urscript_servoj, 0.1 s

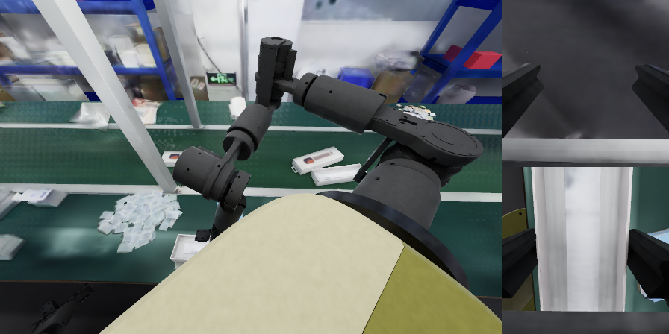R joints 2 96 3 -111 78 87 73, 289 -62 68, 20 19 -96, 70 -71 1, 67. L joints -79 -91 105 -100 18 45 -22, 588 402 -173, 72 -1 -69, 2 -100 3, 78. Torso joints 0. Base. Head -42 49. Camera 101 -42 609, 49 -44 -75, -67 -74 0
servoj([0.0350, 1.6714, 0.0477, -1.9423, 1.3557, 1.5232, 1.2667]) # right
rq_move(34) # right
servoj([-1.3804, -1.5945, 1.8248, -1.7514, 0.3129, 0.7912, -0.3807]) # left
rq_move(0) # left
set_torso([0.000])
set_base([0.000, 0.000, 0.0000])
set_head([-0.7409, 0.8504])

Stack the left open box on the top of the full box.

servoj([0.0324, 1.6760, 0.0521, -1.9474, 1.3528, 1.5309, 1.2720]) # right
rq_move(50) # right
set_base([0.000, 0.000, -0.0002])
set_head([-0.7391, 0.8488])
